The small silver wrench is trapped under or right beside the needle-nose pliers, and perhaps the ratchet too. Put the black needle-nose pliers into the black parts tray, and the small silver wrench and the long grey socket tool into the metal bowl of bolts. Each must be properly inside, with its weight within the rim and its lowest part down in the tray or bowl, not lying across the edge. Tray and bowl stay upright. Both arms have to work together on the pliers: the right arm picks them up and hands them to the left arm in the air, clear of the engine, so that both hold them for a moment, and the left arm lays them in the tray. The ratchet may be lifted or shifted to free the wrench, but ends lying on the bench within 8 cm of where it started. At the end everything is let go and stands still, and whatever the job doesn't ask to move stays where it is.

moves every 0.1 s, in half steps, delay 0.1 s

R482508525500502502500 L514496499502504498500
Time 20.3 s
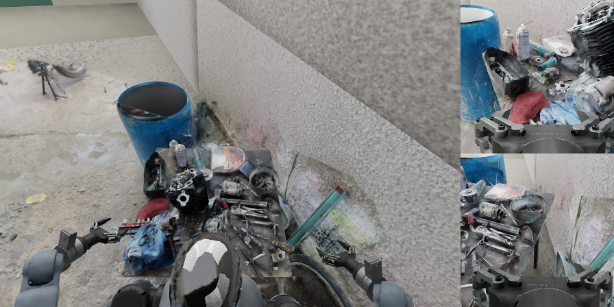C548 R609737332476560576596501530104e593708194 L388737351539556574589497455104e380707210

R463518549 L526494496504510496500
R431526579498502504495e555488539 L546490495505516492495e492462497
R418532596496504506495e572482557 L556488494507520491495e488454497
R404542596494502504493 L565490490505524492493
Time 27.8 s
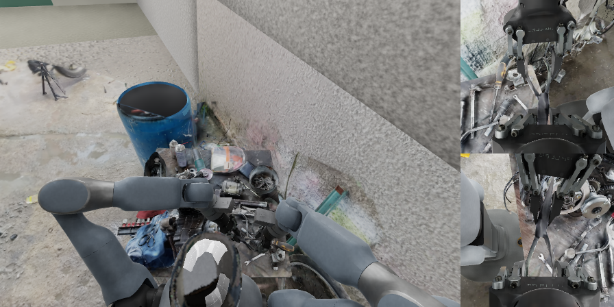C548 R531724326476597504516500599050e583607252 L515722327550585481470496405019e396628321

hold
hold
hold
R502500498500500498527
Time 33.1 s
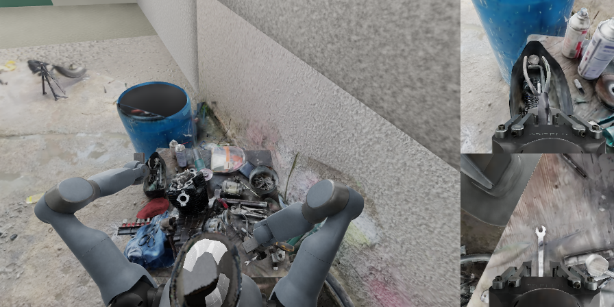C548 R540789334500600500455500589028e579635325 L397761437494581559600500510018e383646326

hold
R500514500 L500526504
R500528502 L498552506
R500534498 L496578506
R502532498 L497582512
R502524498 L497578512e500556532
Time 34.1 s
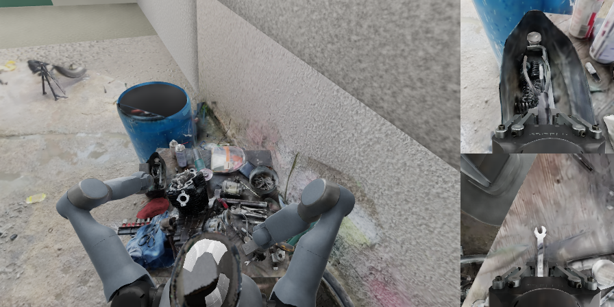C548 R540797334501600501454500589009e578641330 L396785441494581559600500510018e385660335

R500502498498500500493e508506499 L502512496
R500502498498500500493 L502506494
R500502498500500500493 L502506496
L502506496
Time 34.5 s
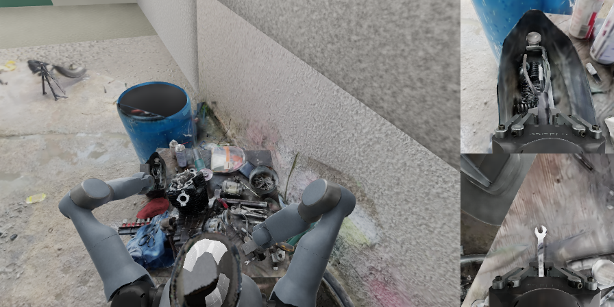C548 R540797334501600500454500589009e579642330 L396786441494580559600500510018e385661336

L502506496
L502504496
L502504496
L502504496
L502502496
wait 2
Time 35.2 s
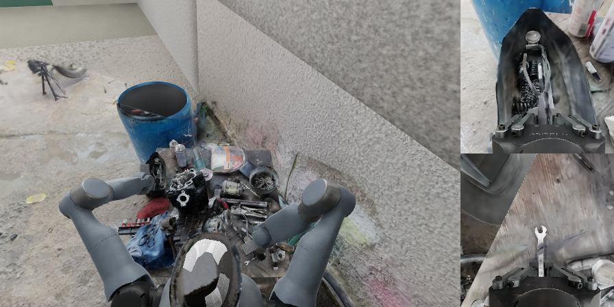C548 R540797334501600501454500589009e579641330 L396787440494581559600500509018e385661336

hold
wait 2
R500472498 L498500502500500500514
R500440498 L498500502500500500514
R501402508 L500470494500500500512
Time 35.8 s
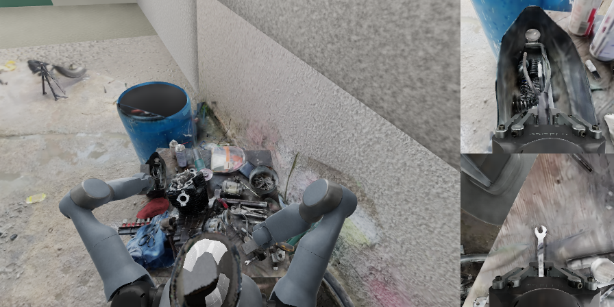C548 R540791334501600500454500589009e580636325 L396787440494581558600500509027e385659334

R503378514 L501444484
R510390555504506502493e536436409 L505416478
R516414587506514504493e540470433 L506410468
R520452621510526505493 L508406463502500498510e457458429
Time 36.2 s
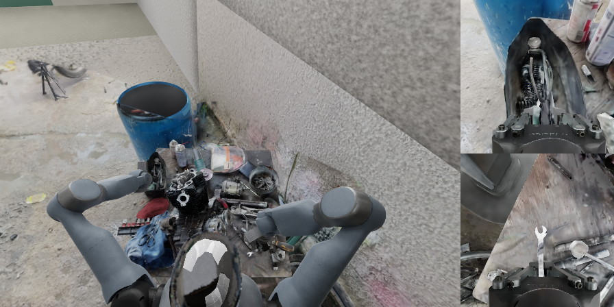C548 R543770346500600502461498592009e584625312 L396770434494581558600501510032e379651324

R519476637514534505493 L507404457502500498510e455466421
R523494637514536505493 L510400445502500498529
R523498637514536507493e528546526 L514392437502502500524
R523500637514538507493e526552530 L512414445500502500528
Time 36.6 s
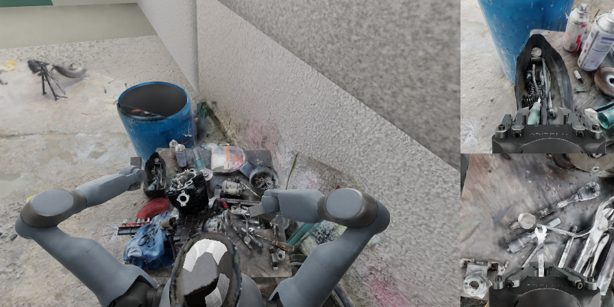C548 R547768370498599511482489598009e587629314 L396753424494581558599500510059e373645311

R521500635512540507493 L511436461502502498516
R521498637512538507493 L507468480502500498509e486498467
R523498639514538507493 L504490494
R523498637514538505493
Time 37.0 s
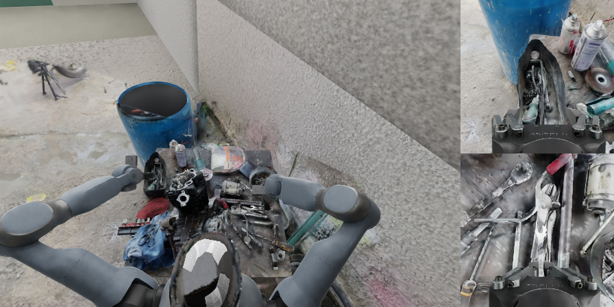C548 R551768396497598521511480597009e588638321 L398745419495581558600500510074e370642302

R523498635514538505493
R521498637514538507493
R525498637512538507493
R525500637512536505493 Le508488503
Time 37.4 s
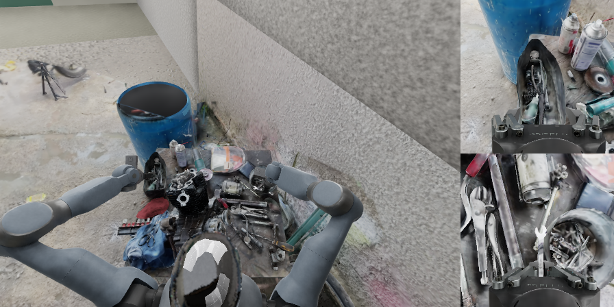C548 R556769423499595530538473588009e584648331 L398745419495581558600500510074e370642302

R523502637514536505493e445556554 Le510486503
R519526607510528503493e449560549
R519548579508518501493
R513572541504510502493
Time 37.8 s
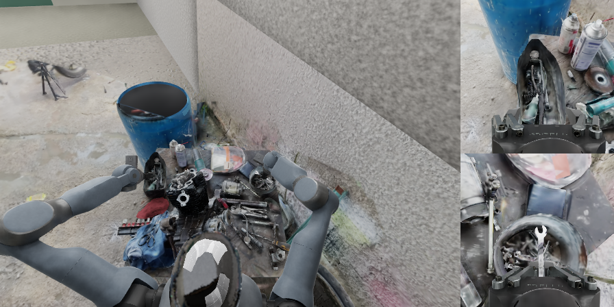C548 R559774445504593537555468577009e576660340 L398745419495581558600500510074e371641302

R505580520
R498566506
R498548504
R498520504
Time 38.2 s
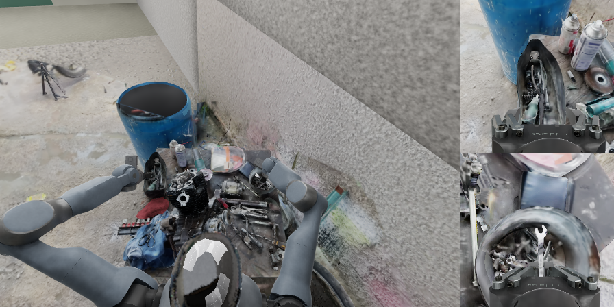C548 R560787447504593537556467576009e573670343 L398745419495581559600499510074e371640302

R496506500 Le508490503
R496500500 Le508490503
R496500500
R496500498
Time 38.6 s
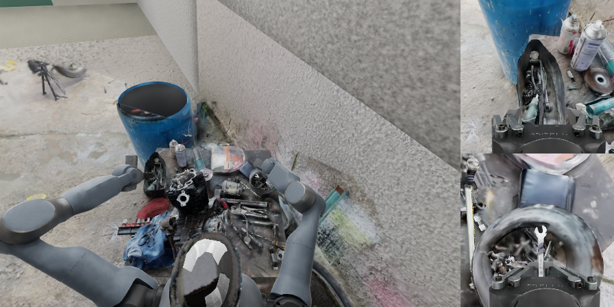C548 R561787448504593538556467576009e573672344 L398744419495581559600500510074e372639303

R496500498
R496500498
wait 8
R500502500500500500517
R500502500500500500517
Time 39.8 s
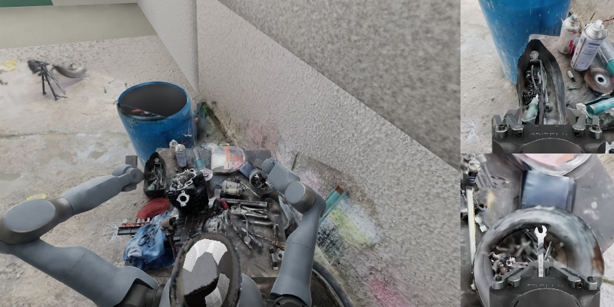C548 R560787447504593537556467576015e573672344 L398745419495581559600499510074e372639303

R502500500500500500514
hold
hold
hold
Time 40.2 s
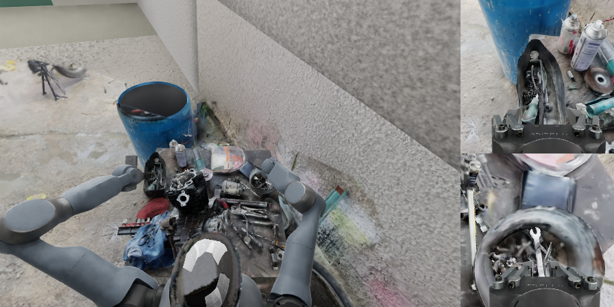C548 R560788447504593537556467576024e573671343 L398745419495581559600499510074e372639303

hold
R500472494
R499442488
R496410462498502500500
R490400435494504500500
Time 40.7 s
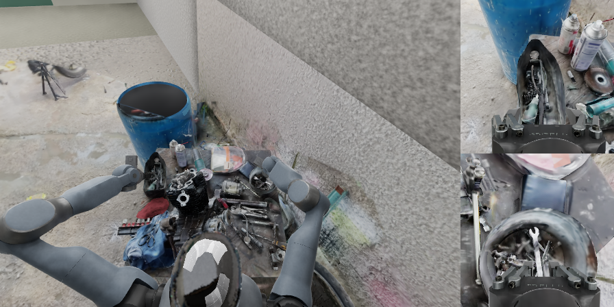C548 R560778444504593536557468575024e576663340 L398745419495581559600499510074e372639303

R479434401490504503505
R472470380486504503505e521418455
R473502359482506503507e513430459
R479502363482506501500
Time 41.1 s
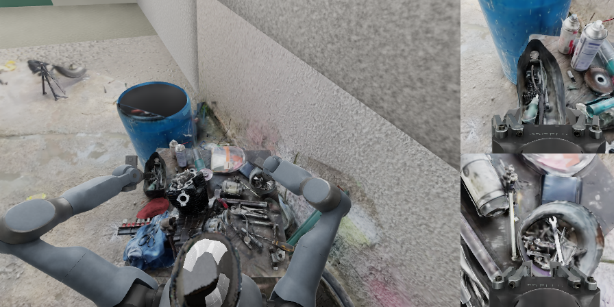C548 R556768422504596529562475575029e582648331 L398745419495581559600499510074e372639303

R481506359482506503506
R481506363482506503500
R479506361482506503506e500448464
R479504363484506503500e490444465
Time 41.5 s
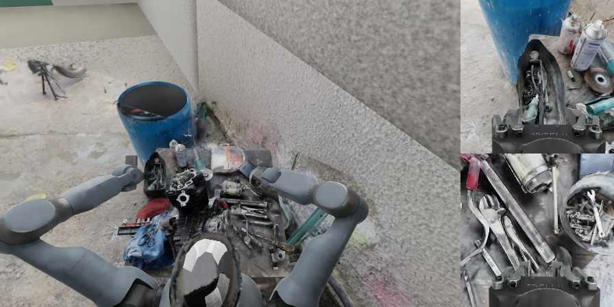C548 R552770395502599516567487573036e587639323 L398745419495581559600499510074e372639303

R483502365484506501506
R481504363482506501505
R481514369484506501506e490468477
R480524373486506503500e477468485
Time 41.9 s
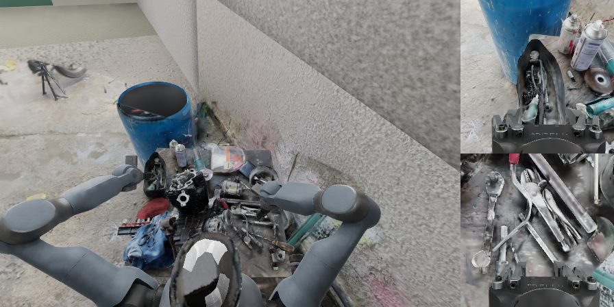C548 R548771369500600506571496570043e586632318 L398745419495581559600499510074e372639303

R487542401488502501500
R491554424492502499500
R491558450e458508537
R492556462e449508541
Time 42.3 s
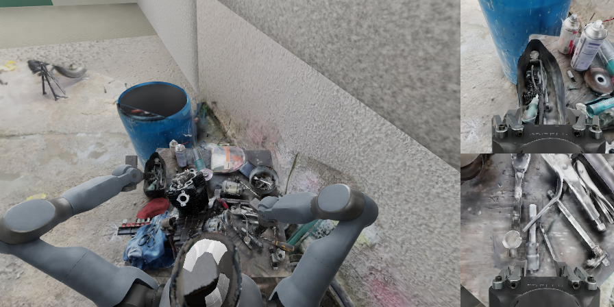C548 R545781354500600501573500569045e582631319 L398745419495581559600499510074e372639303

R501532482
R503512490
hold
hold
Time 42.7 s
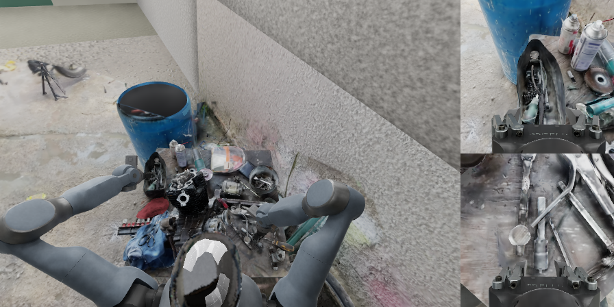C548 R544785351500600500572500569045e578633324 L398745419495581559600499510074e372639303

hold
R502520500
R500538502
R500544502
R500542504
R500532504e487522521
